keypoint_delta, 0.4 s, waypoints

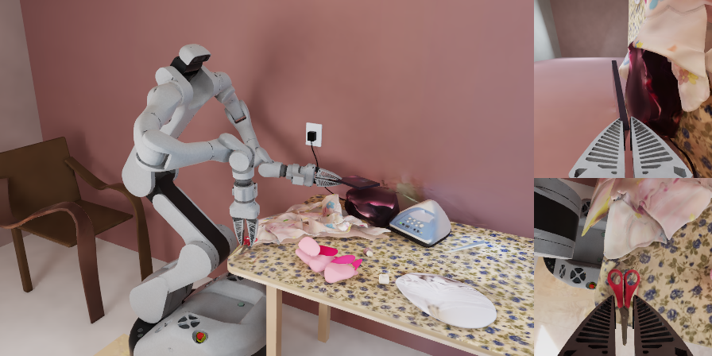R -73 817 1564, 2 99 10, 96 0 -28, 30. L 323 752 2026, 96 10 -25, -10 100 3, 10. Base. Camera 887, 0 34 94, 100 0 0

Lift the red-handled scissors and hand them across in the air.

R504494497508500498498499501 L495489498501491499499511499 B500500500
